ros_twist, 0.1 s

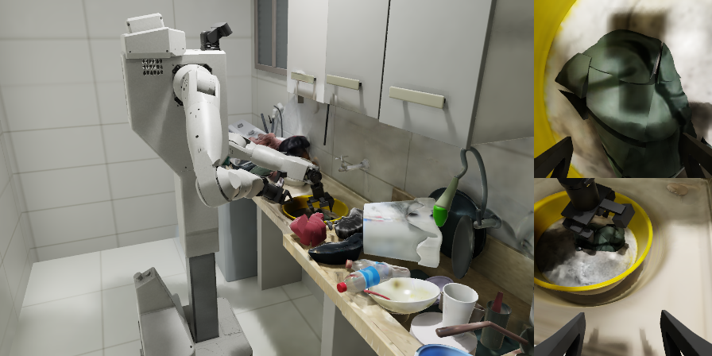R 365 -189 102, 82 18 -54, 24 -97 4, 58. L 625 -60 -65, 23 -6 -97, -94 24 -24, 82. Base. Head 0 57. Camera -327 -1676 799, 35 87 -34, 93 -37 0

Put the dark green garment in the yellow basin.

right_twist: {linear: {x: 0.000, y: 0.000, z: 0.000}, angular: {x: 0.00, y: 0.00, z: 0.00}}
right_gripper: {position: 0.058}
left_twist: {linear: {x: -0.049, y: -0.066, z: 0.183}, angular: {x: -0.13, y: 0.04, z: -0.05}}
left_gripper: {position: 0.084}
cmd_vel: {linear: {x: 0.000, y: 0.000}, angular: {z: 0.00}}
head: {pan: 0.00, tilt: 0.00}
